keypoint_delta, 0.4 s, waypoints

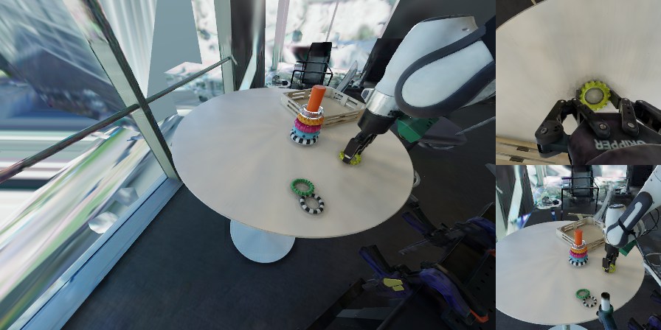R 360 361 389, 1 100 0, -81 0 -58, 65. Camera 371, 1 72 69, 100 -1 0

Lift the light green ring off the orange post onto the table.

R498499502486501489515500510
